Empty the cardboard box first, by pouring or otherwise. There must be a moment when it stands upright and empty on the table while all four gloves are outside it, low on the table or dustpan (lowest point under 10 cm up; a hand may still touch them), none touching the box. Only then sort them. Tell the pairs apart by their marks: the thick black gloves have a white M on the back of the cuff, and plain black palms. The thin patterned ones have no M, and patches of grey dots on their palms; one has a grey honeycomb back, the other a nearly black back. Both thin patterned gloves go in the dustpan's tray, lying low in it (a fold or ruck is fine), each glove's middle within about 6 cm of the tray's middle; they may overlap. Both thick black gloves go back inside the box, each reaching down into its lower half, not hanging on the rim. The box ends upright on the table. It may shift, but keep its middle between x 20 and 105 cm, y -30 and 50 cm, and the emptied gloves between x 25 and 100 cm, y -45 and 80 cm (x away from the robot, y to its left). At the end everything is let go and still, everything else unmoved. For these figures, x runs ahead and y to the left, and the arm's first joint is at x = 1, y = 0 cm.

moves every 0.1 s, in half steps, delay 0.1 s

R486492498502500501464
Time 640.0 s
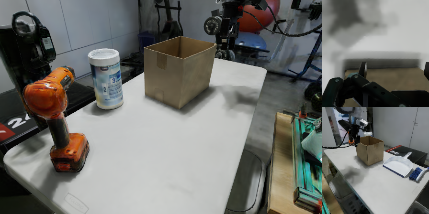C534 R568555432501597474443479420088e662464380

R472486495503500503464
R435472488510502507467
R402460484517504512478
R371458478526508517488
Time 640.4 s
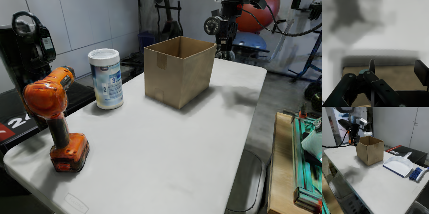C534 R564553431499597477444480420058e661464379

R354460477531508520500
R345466478535508524500
R344472482538510525500
R342478483540510525500
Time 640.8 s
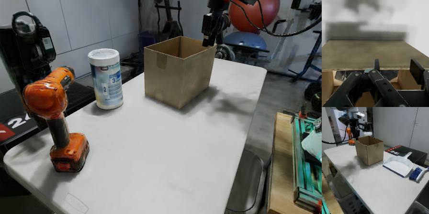C534 R541547426486599494443487419051e657464379

R342482483542510526500
R346486483540510527500
R350486484538510527500
R378490489529508522500
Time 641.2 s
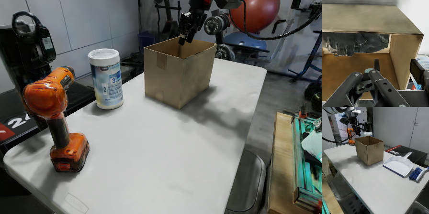C534 R522545422474596513441495419051e652465379

R403490494522508517500
R436492503513506511500
R462490507508504507500
R477490507503502503500
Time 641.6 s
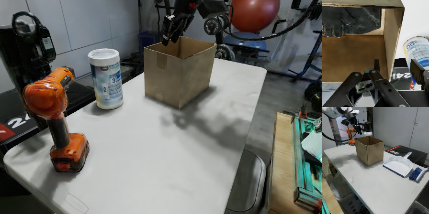C534 R509545420468591525439500421051e645466381

R486490506
R488490505
R490494505
R492496504
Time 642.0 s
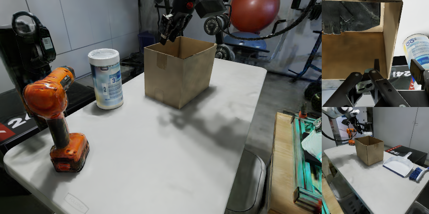C534 R508544421467591525439500421051e644466381

R495498503
hold
hold
hold
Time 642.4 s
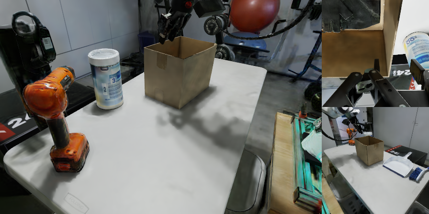C534 R507543421467591525439500421051e643466381

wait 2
R499512497
R496526499
R492548499502498501500
R489566501
R489580501
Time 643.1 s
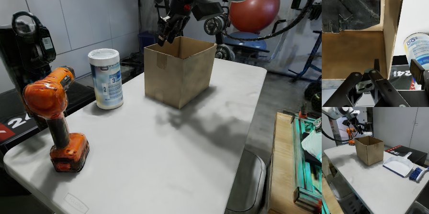C534 R506548421467591526439501421051e641467382

R492584499
R496572501
R499556502
R501534503499500504460
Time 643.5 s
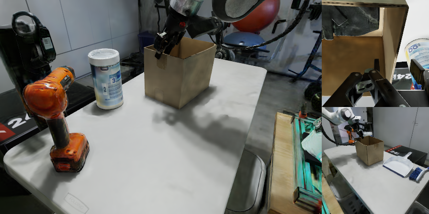C534 R504559421467591526439501420051e637468384

R505516504499500504460
R507506504499500502460
R509500505499500502462
R509502505499500502472
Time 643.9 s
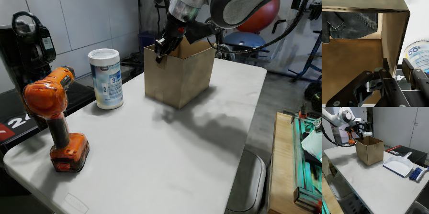C534 R503561421467591525439500420017e636468385

R510502503499500502483
R510502501499500502493
R509500499499498502495
R511486499499498502495
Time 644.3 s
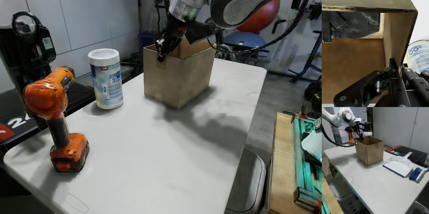C534 R503561422466591525439500420004e636468385

R513470500497500501495
R529430501487498508495
R544392501476494516495
R570358505462490528495
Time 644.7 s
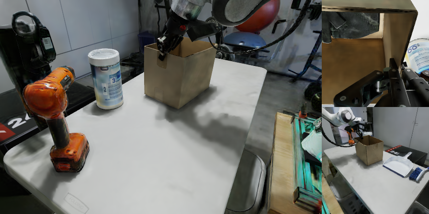C534 R505556422463591520439493421004e641467383

R566380504471490524495
R582372505463488530495
R600374509451484537495
R615364515436480545495
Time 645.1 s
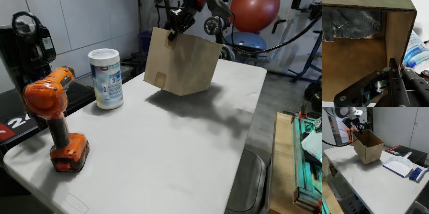C534 R515539425449586501443467425004e655465380

R626372534427478552495
R625382544421476557495
R612416557419476558495
R597444571417478558495
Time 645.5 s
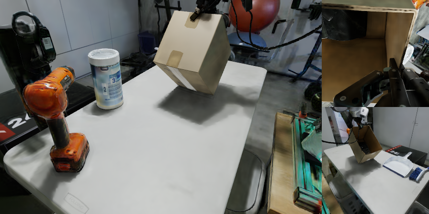C534 R536524436431564467461427444004e668465381

R573478593416482553495
R553504611413484548495
R529520633416486540495
R510532652418488535495
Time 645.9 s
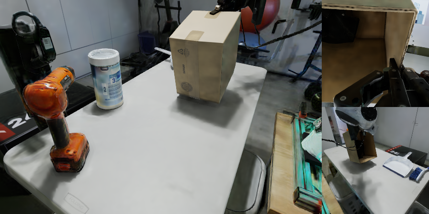C534 R552524449421521442484402486004e661467393

R495532656424488526495
R488534649430488522495
R487528628435486519495
R491514608440486517495
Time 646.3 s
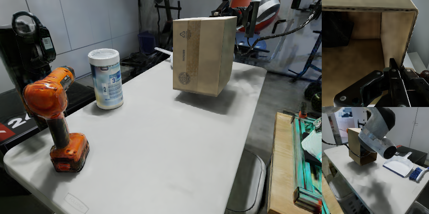C534 R554531471419489443497403524004e636476412

R495504589442486517495
R501498578444488518495
R507502565444490518495
R512510556442492517495
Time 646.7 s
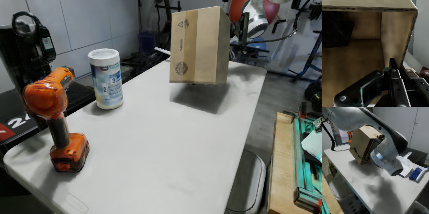C534 R555537485419469450503413550004e627489426

R512514535446494519495
R510514520448496519495
R502500488459496518495
R494486465465496516495
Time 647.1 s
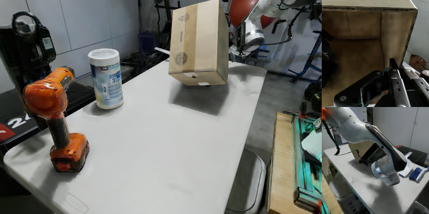C534 R556544489419455461507428569004e625495432

R485466436477496514495
R476450417485496514495
R470436402492496512495
R464432394494498511495
